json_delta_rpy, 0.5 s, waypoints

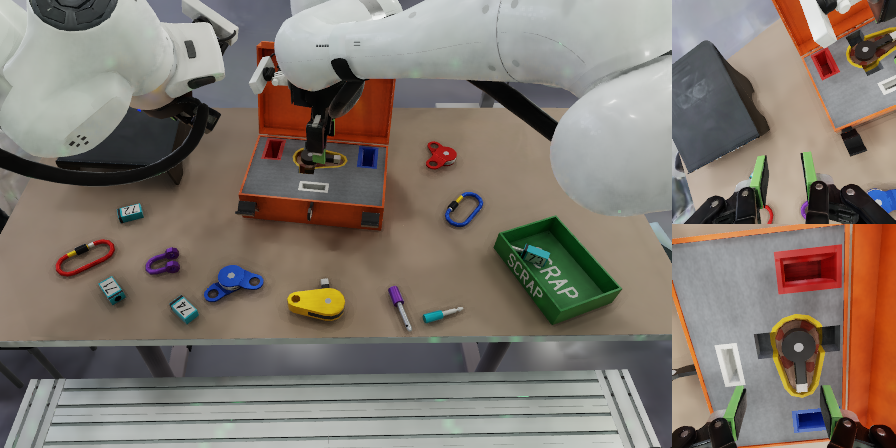R 588 8 109, 2 0 -100, 97 -23 2, 64. L 489 210 246, 59 -1 -81, -39 -88 -27, 30. Camera -135 12 713, 66 -3 -75, -2 -100 2

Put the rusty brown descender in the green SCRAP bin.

{"right": {"position": {"x": 22.1, "y": 25.1, "z": -10.2}, "rotation": {"roll": 0.0, "pitch": 1.2, "yaw": 4.8}}, "left": {"position": {"x": 0.0, "y": 0.2, "z": 0.1}, "rotation": {"roll": 0.1, "pitch": -0.1, "yaw": 0.0}}}
